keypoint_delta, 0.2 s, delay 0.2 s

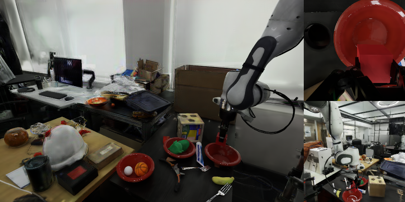R 364 452 670, -2 100 2, -50 1 -87, 48. Camera 586, 0 35 94, 100 0 0

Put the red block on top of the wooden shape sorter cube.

R451414591483501462526500530
